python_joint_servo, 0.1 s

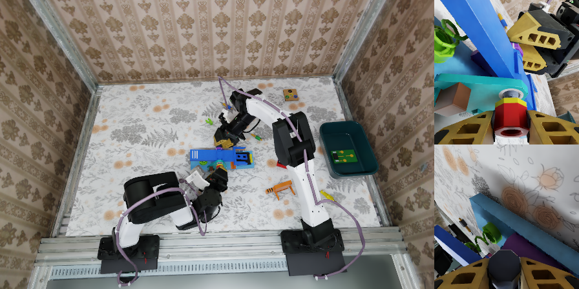R joints 22 138 112 -68 -48 13, 358 -9 65, -35 66 -67, 1 -71 -71, 21. L joints -73 117 29 70 -51 -75, 252 -6 63, 93 -29 -20, 3 -51 86, 24. Camera -138 -9 939, 49 1 -87, -3 -100 -2
right.servo_j([0.379, 2.413, 1.954, -1.188, -0.844, 0.222])
right.gripper.move(0.021)
left.servo_j([-1.270, 2.040, 0.501, 1.227, -0.887, -1.302])
left.gripper.move(0.024)

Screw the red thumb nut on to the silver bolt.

right.gripper.move(0.018)
left.servo_j([-1.268, 1.949, 0.518, 0.946, -0.896, -1.222])
left.gripper.move(0.011)
